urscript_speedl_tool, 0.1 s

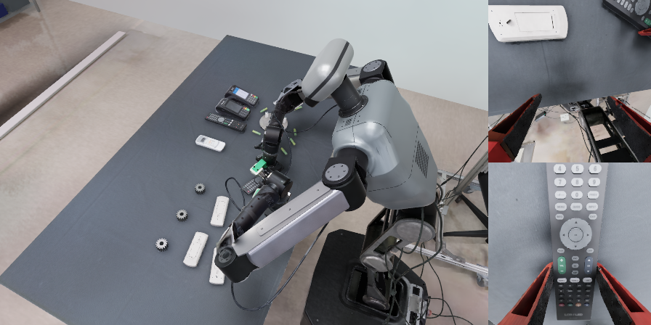R 102 1151 904, -8 99 -7, -67 0 74, 50. L 126 1060 659, 7 98 19, 48 -20 85, 100. Camera 1167, 0 76 64, 100 0 0

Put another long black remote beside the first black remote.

speedl(in_tool([-0.006, 0.012, -0.060, -0.01, 0.02, -0.02]), a=5) # right
rq_move(231) # right
speedl(in_tool([0.000, 0.000, 0.000, 0.00, 0.00, 0.00]), a=5) # left
rq_move(0) # left
